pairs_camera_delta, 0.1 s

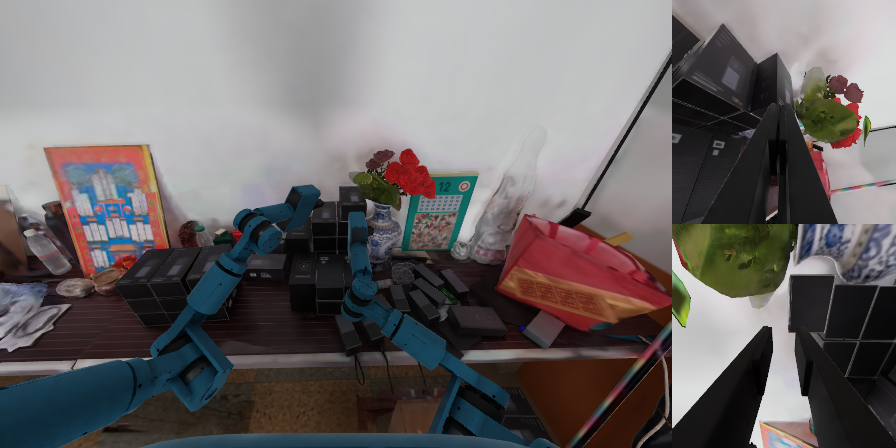R 59 -15 770, -2 -54 84, 0 84 54, 19. L -56 -71 775, 51 -21 83, 48 -73 -48, 1. Base. Camera 775, 0 -85 -53

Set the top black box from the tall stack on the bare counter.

R: position x=+0 y=+0 z=+0 rotation rx=+0.0 ry=+0.0 rz=+0.0 grip=+1 | L: grip=-1 | base forward=+10 left=-1 turn_left=-0.2
